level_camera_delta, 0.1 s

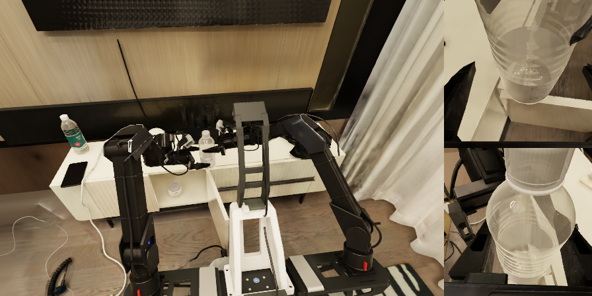R -65 589 693, -97 26 3, 3 0 100, 49. L -81 641 684, 84 34 42, 45 1 -90, 100. Camera 1066, 0 65 76, 100 0 0

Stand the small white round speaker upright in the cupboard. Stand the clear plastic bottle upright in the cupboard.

R500500500500500500494 L519502509500500500501
